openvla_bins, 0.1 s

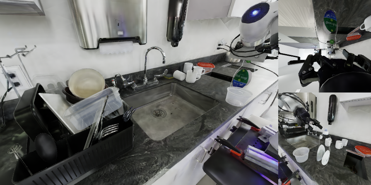R 647 -224 638, 70 17 70, -61 -38 70, 84. Camera 393, -2 -87 -49

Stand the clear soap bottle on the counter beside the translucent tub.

done
